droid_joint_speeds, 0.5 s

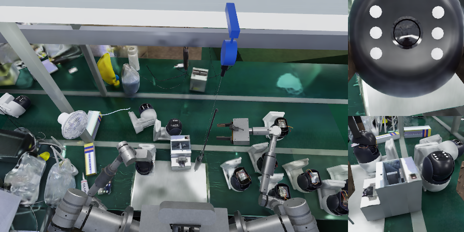R joints 123 -99 -53 -78 75 104 -72, 505 -204 309, 10 95 -28, 99 -11 -4, 78. L joints 63 105 -70 -120 -21 119 -52, 355 225 205, 16 -19 -97, -5 -98 18, 73. Camera -103 36 1376, 55 2 -83, 4 -100 1

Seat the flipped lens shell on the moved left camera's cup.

[-0.60, 0.06, 0.02, -1.23, -0.50, 0.16, 1.10, 0.00, 0.06, -0.04, 0.01, -0.01, 0.02, -0.04, 0.05, 0.20]
